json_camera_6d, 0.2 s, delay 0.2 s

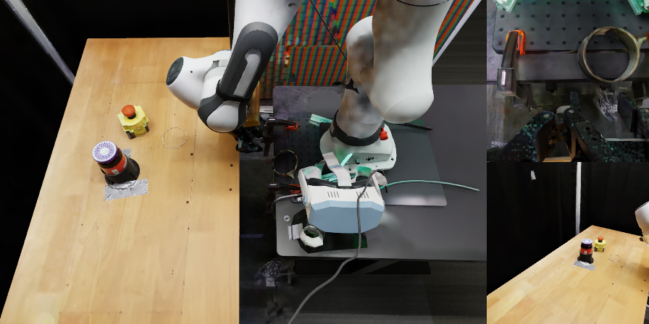R 45 -59 919, 56 40 72, -5 89 -45, 44. Camera 865, 0 -45 -89
{"arm": {"position": [0.045, -0.059, 0.919], "rotation": [0.825, -0.214, -0.523, -0.054, 0.891, -0.450], "gripper": 0.044}}

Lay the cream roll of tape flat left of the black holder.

{"arm": {"position": [0.077, -0.051, 0.922], "rotation": [0.835, -0.197, -0.514, -0.068, 0.890, -0.452], "gripper": 0.045}}
